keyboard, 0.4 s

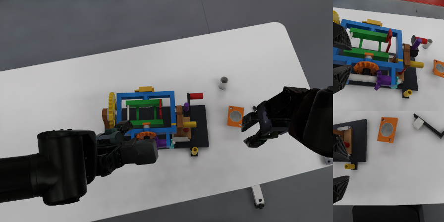R 219 918 287, -31 95 -3, 9 0 -100, 28. L -96 889 282, 25 81 53, 17 50 -85, 27. Camera 1099, 0 93 37, 100 0 0

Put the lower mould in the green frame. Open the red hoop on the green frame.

R> d46 f10 w2 i1 q1 l4 x1 L> d3 r3 w10 k3 e3 l7
